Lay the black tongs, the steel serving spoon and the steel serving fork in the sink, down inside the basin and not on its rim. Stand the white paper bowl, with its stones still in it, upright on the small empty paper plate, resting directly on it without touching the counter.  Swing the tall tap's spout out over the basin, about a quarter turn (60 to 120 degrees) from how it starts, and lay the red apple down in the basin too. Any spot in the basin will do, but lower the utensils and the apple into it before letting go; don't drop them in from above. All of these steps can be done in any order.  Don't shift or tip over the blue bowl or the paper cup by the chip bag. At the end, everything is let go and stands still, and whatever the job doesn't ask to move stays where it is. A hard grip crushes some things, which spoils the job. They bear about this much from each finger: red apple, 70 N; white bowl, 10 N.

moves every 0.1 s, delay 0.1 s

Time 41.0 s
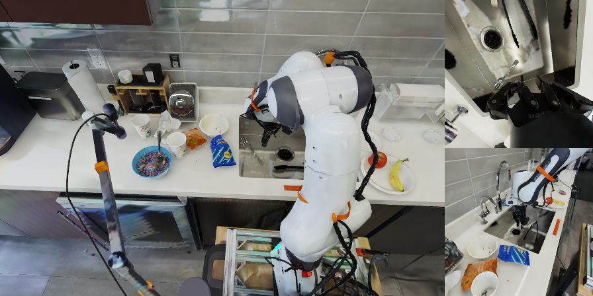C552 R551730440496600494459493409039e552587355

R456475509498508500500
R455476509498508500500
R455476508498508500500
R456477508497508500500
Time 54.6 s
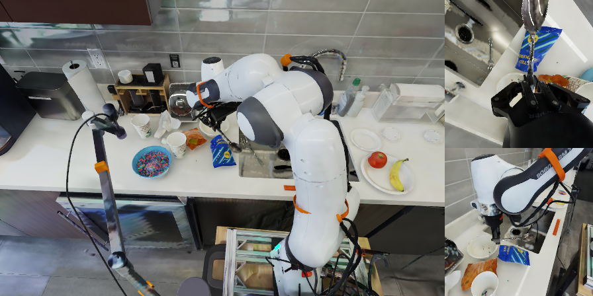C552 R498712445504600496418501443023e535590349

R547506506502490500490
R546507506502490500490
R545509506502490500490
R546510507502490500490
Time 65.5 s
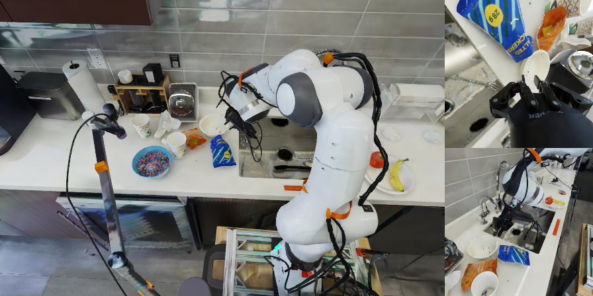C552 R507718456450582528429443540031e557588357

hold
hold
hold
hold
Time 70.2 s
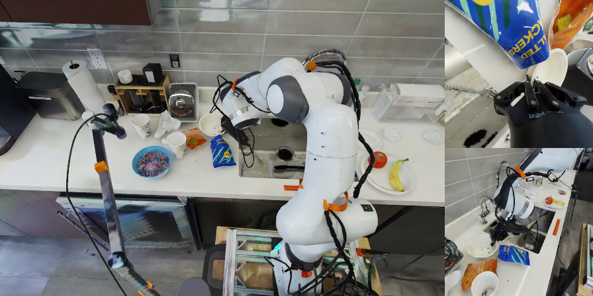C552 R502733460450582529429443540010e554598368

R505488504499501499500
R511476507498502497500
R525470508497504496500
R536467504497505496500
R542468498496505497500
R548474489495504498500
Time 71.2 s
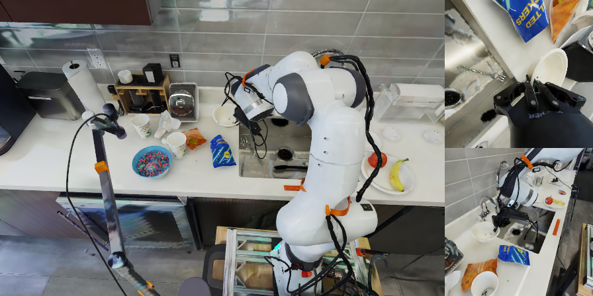C552 R523723465459585533430447548010e558592362

R550488478495501500500
R550490478496501500500
R551491477496500500500
R550492477497499500500
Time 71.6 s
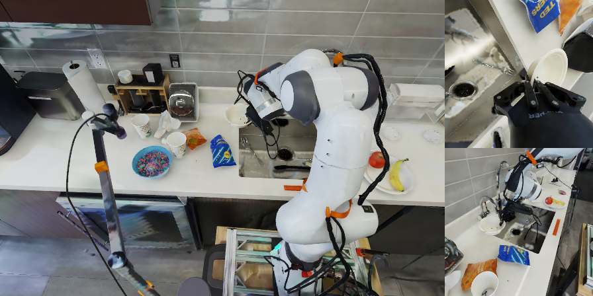C552 R538721463460586533432449552010e562589359

R549492477497498500500
R549492477498498501500
R548493477498497501500
R548493476498497501500
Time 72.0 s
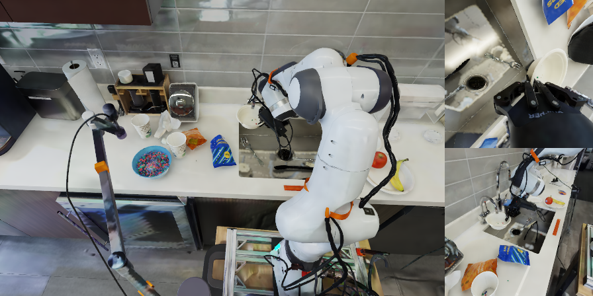C552 R552721461461586533432449553010e566587357

R548494476498498501500
R547494477498498501500
R546494477498497501500
R546495477498497501500
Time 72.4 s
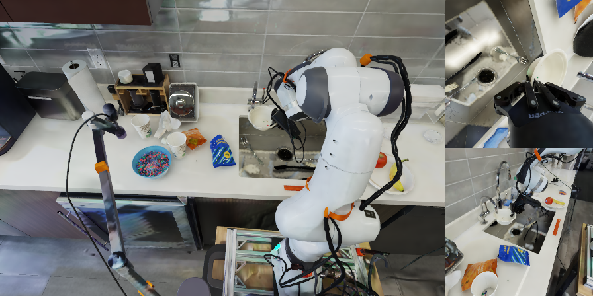C552 R567722458461586533433449553010e570587356

R545495477497497501500
R546495477497498501500
R546495478498498501500
R545495479
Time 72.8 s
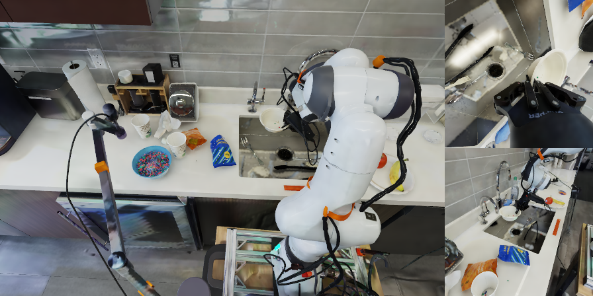C552 R581722455462586533433449554010e574586355

R545495482498499501500
R546495484498500501500
R545495487
R546495489498500501500
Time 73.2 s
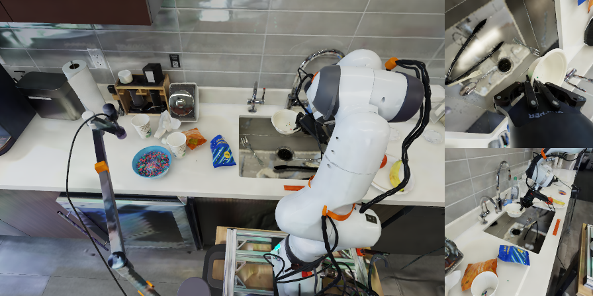C552 R595722452463586534434449555010e578586355

R548497489
R547499490
R548502490497499501500
R549503490497499501500
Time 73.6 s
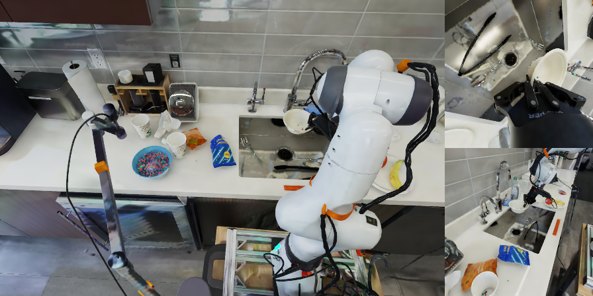C552 R609720450463586536435449556010e582587355

R548503489497499501500
R549503489497498502500
R549503489497498502500
R548503489497498501500
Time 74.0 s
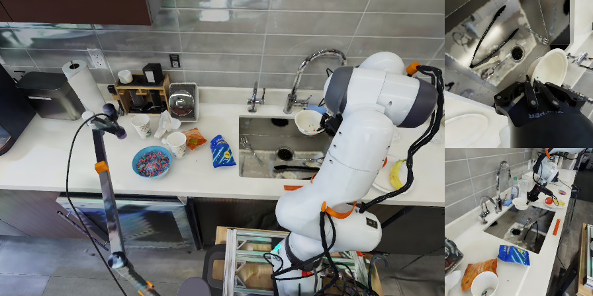C552 R623721449464586536436449558010e587590356

R549503489497498501500
R549504488497498501500
R548504488497498501500
R549504488497498501500
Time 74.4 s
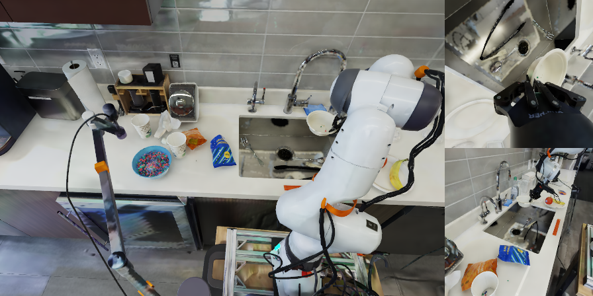C552 R638721447464586537437449558010e593593358

R550504488497498502500
R548504488497498502500
R549504487497498502500
R550505487496498501500
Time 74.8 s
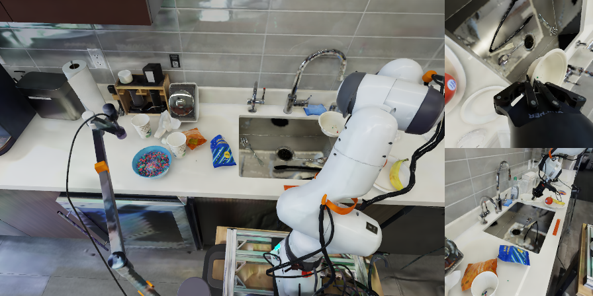C552 R652721445464585538438448558010e599597359

R549505487496497501500
R549505487496497501500
R550505487496497501500
R550506487496498501500
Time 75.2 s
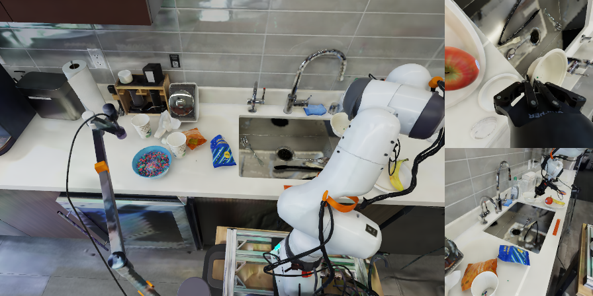C552 R666721444465586538438448558010e605603360

R550506486496498501500
R549507486496498501500
R546507487496498502500
R536506488496498502500
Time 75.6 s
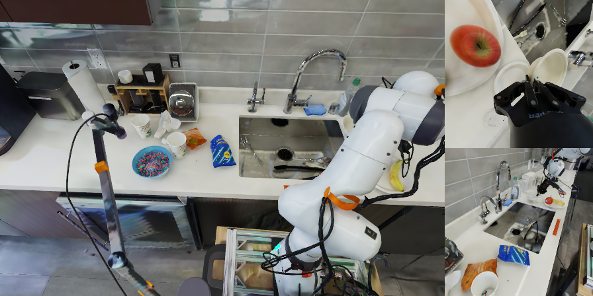C552 R679722442465585539438448559010e612609361

R531507488495497501500
R526507489495497501500
R522507489495498501500
R520506489495498501500
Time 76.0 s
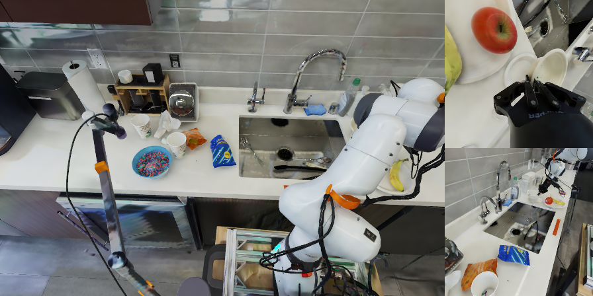C552 R687724441465585539437448558010e617615361

R517505488495499501500
R515504487495499502500
R513504487494499502500
R513503487494499502500
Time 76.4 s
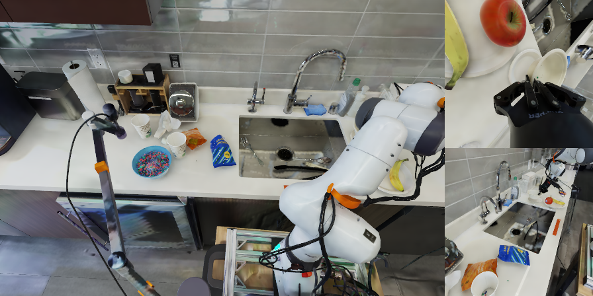C552 R691725441465585539437447557010e620619361

R512503487494499501500
R510503487494500501500
R507503487494500502500
R504502487494500502500
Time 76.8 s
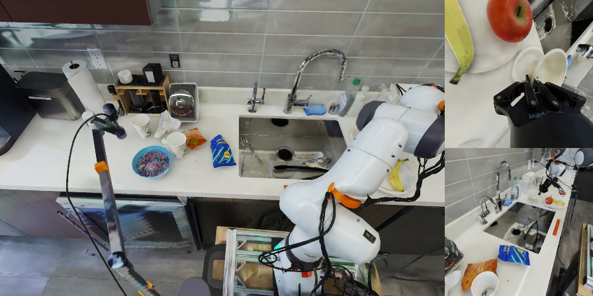C552 R694725441465585539437448557010e621621361

R503501487494500502500
R502501487494500502500
R502500487494500502500
R502500489495500502500
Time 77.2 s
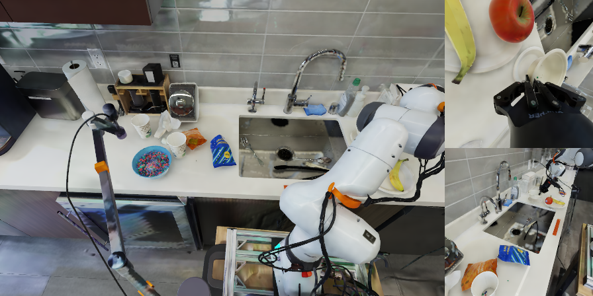C552 R694726440464586537437448558010e622622361

R502500493497500501500
R501500496
hold
hold
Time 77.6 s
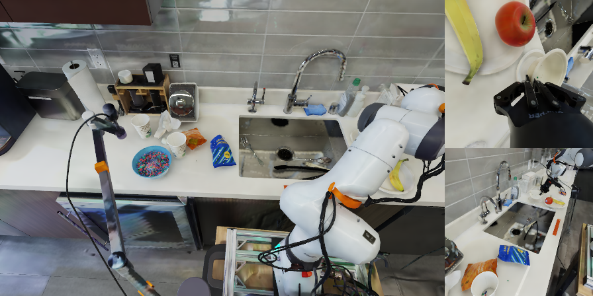C552 R695726438463586535438449560010e622623361

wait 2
R499505501
R499509502
R499512502
R499513503
R499513504
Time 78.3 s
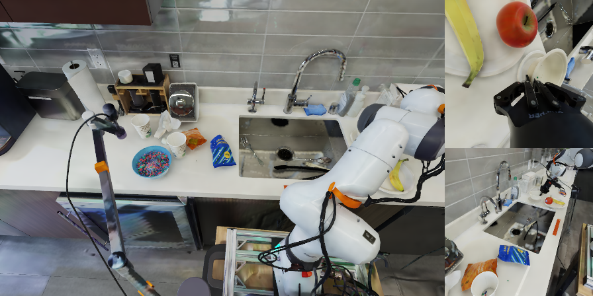C552 R695728437462586534438449560010e623624361

R500512505
R501511506
R502509506
R502506506
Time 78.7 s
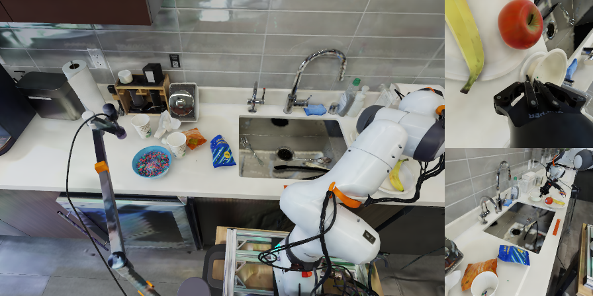C552 R694731437462586533438450560010e623625361

R502504506503501499500
R502502506503501498500
R502501506503501498500
R502501506503501498500
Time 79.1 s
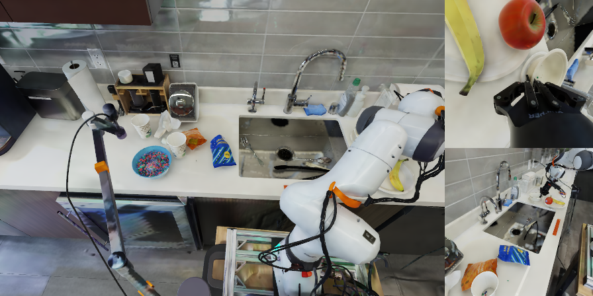C552 R694732437461586532438450560010e623626362

R502501506503501498500
R502501506503501499500
R501501504
R500501502
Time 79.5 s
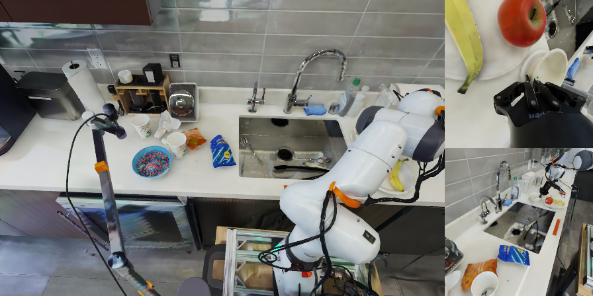C552 R694732438463587534438450560010e623626362

hold
hold
hold
hold
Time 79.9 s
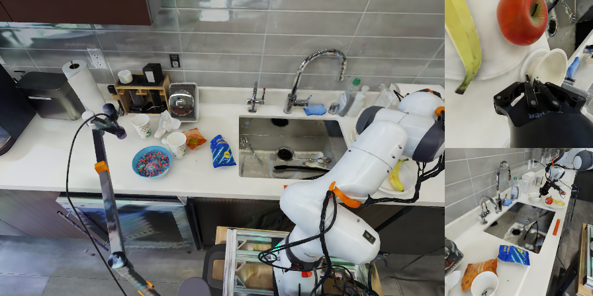C552 R695733438463586535438449560010e623626362

hold
hold
R499498500500500500512
R500498500500500500512
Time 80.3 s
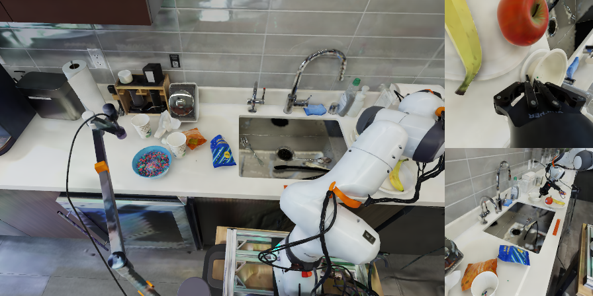C552 R695733438463586535438449559012e623626361

R503490497500500500510
R506483493
R510474490
R512468487
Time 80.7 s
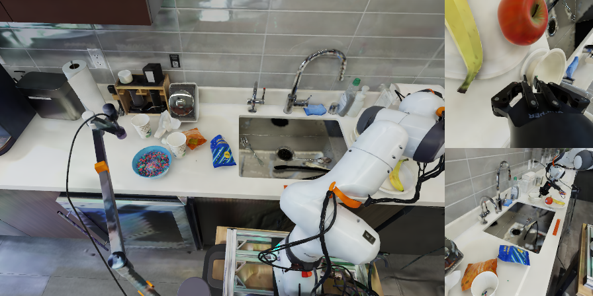C552 R696731438464586536438449560022e624625361

R508465482496503501500
R503464478492507502500
R495468475486512502500
R487473473483516502500
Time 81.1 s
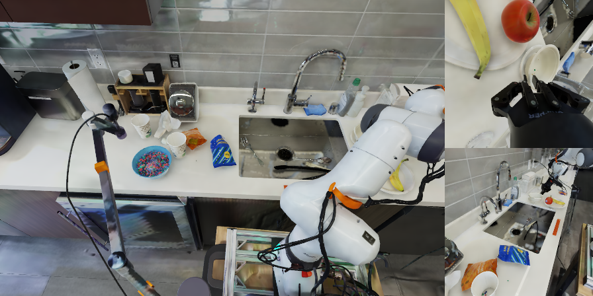C552 R701722435467586538442450564022e622620359

R480478472480519501500
R478481472480521500500
R478484471480522498500
R479485470481522497500
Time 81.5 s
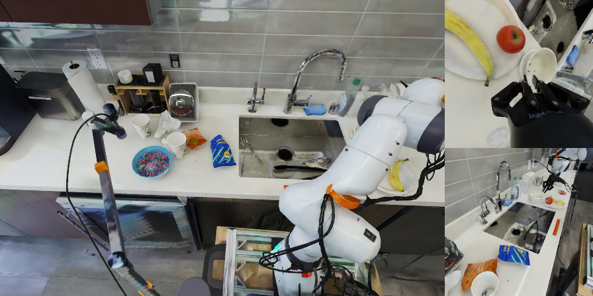C552 R697716430472591530456460580022e616612360

R478486468481523495500
R478486467482523494500
R477487467482523493500
R475486467483523493500
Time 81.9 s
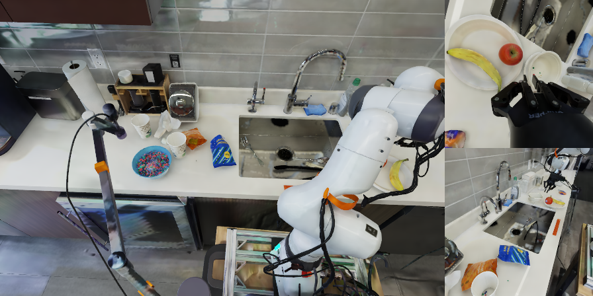C552 R692714424481596520473475593022e606603361

R476487468484522492500
R478488471486520492500
R481489474488517493500
R485489477491514494500
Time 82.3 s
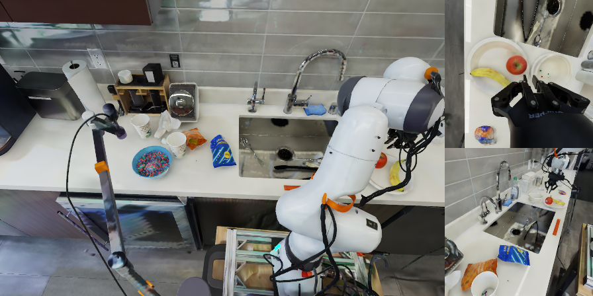C552 R686713418490599510490489599022e597597360

R489490480492511494500
R492490482493510494500
R493490484494509494500
R494490486494508495500
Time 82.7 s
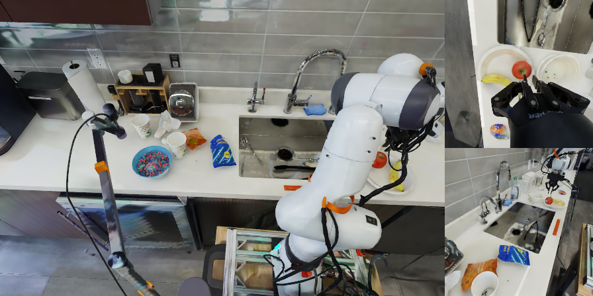C552 R682712414495600505499495600022e592593359

R494489487494508495500
R496489489495506495500
R499489492496505496500
R500490494497503497500
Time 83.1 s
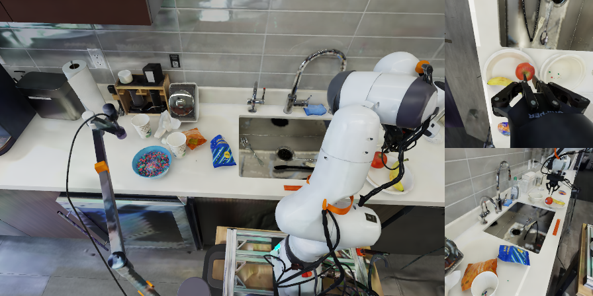C552 R680712412498600502504498600022e589592358

R502490494498502498500
R503490495498502498500
R504490495498502498500
R503491497499502498500
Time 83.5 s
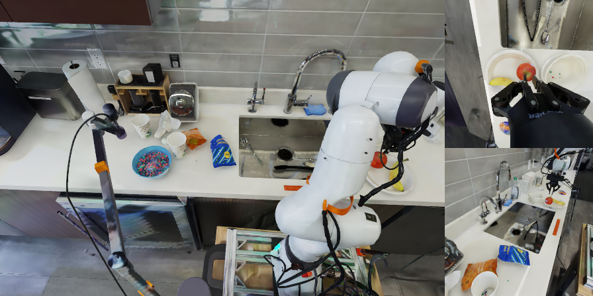C552 R681711411499600501505499600022e588591358

R500494499
R499497499
hold
hold
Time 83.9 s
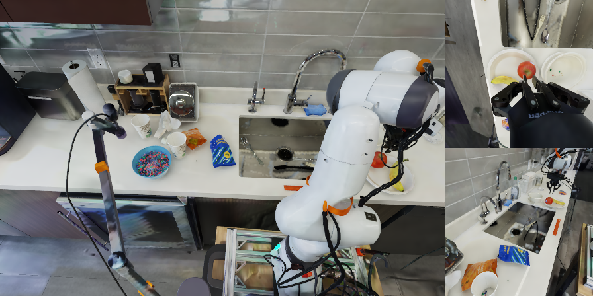C552 R680709410500600500506500600022e588590357

R501502500
R501501500
R501501501
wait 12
R502513502499500500540
R503524504499500500540
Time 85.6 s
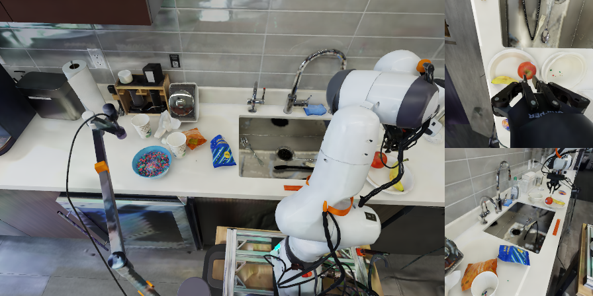C552 R680710410500600500506500600024e588591358

R504539505500500500540
R504546507500500500540
R505546506501500501540
R506535505501499501537
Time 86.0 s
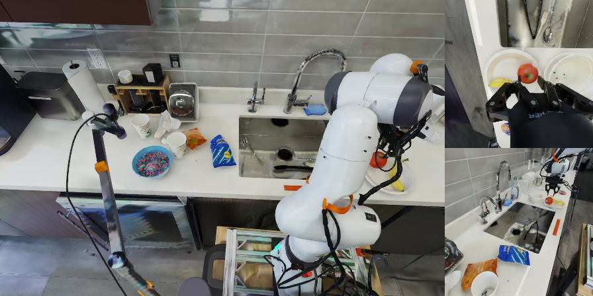C552 R680720411501600498507502600059e589594361

R507528505502499501528
R506521506502499501519
R505518506503499501510
R504517506503499501500
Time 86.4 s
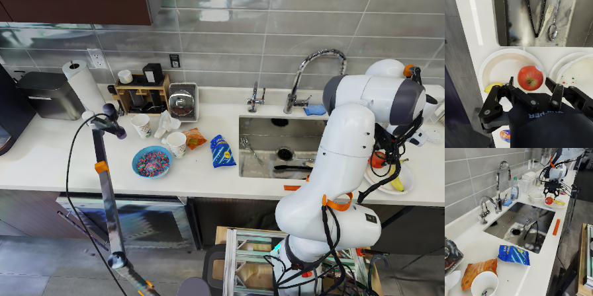C552 R681728410501600498507502600088e591599365

R504515506503499501500
R504514505
R504513505
R504513505
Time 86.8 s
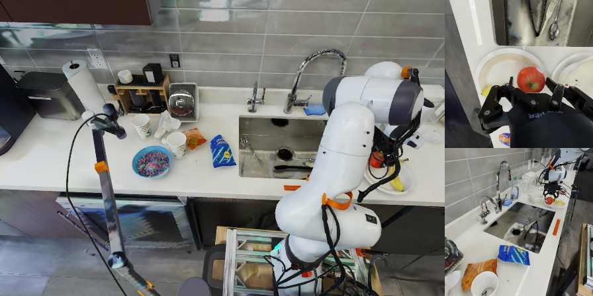C552 R681731411501600498507502600087e591601367

R503512505
R503510505
R503507505
R503504506502499502500
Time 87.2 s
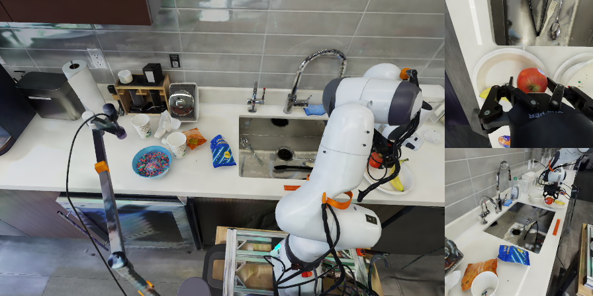C552 R681733411501600498507502600087e592602367

R503503506503499502500
R503502505503500502500
R502503503
R501502501
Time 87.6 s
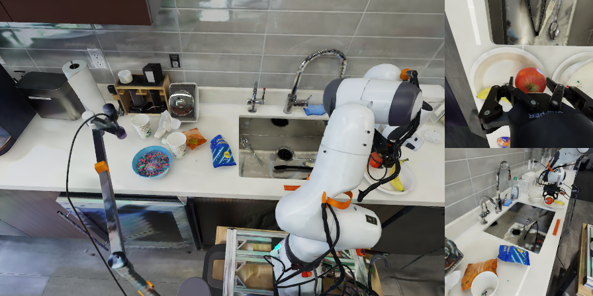C552 R682734412501600500506500600087e593602368

hold
hold
R498500501
R498499500
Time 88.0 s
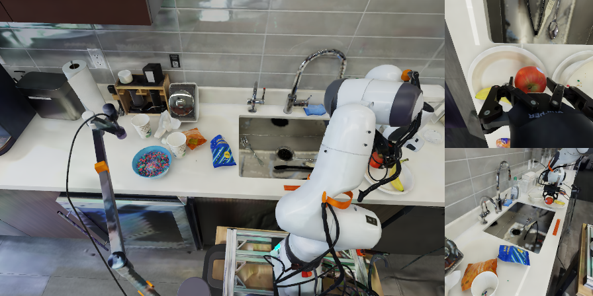C552 R682734412500600501506499600087e594603368

hold
R498499499
hold
hold
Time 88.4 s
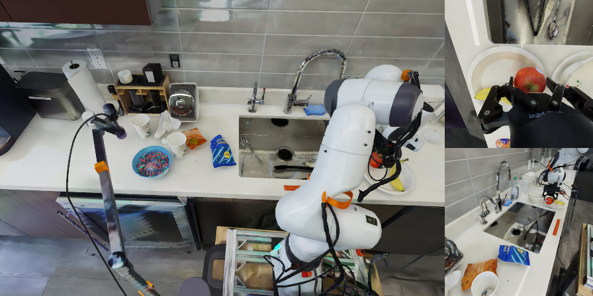C552 R682734412500600501506499600087e594603368

hold
hold
hold
R500499499499500500460
R500500499499500500460
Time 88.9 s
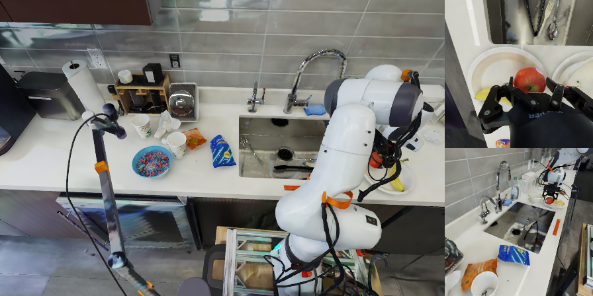C552 R681734412499600500506500600085e594603368

R501500499499500500460
R501500499500500499460
R501500500500500499460
R501500500500500499460
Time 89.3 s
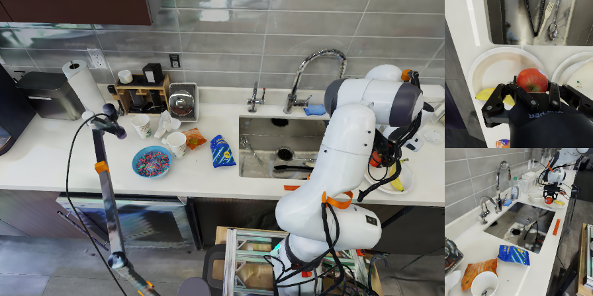C552 R681734412499600500506500600070e593603368

R494484499500500499460
R488469497501499500490
R474464499
R458463499502499502490
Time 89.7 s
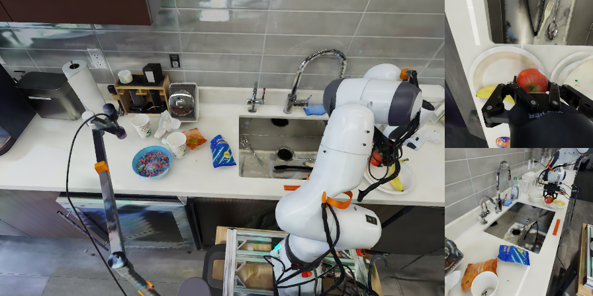C552 R681731413500600501505499600070e591601367

R451468498503500503490
R447480504502500503490
R448491509
R453498513
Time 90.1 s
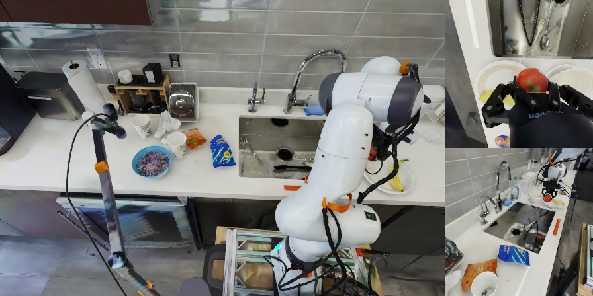C552 R669725416497600503505497600070e585595364

R459506519
R465511524
R471514527
R476518530501501497490
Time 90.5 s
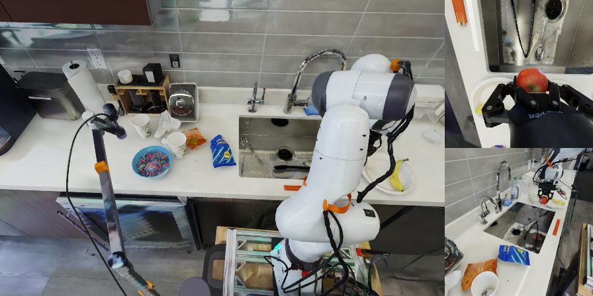C552 R656727423495600502504498600070e581595364

R480522534500502497490
R483524536500502497490
R485526540501502497490
R486528542501502497490
